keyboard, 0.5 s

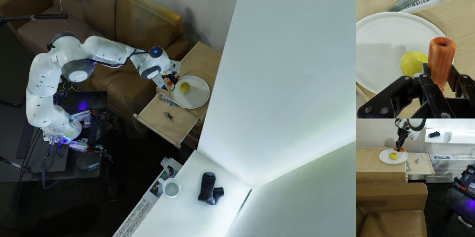R -37 1187 878, 23 95 19, -57 -2 82, 29. Camera 1354, -1 89 46, 100 1 0

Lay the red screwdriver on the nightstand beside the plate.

> d13 f9 w57 q5 x29
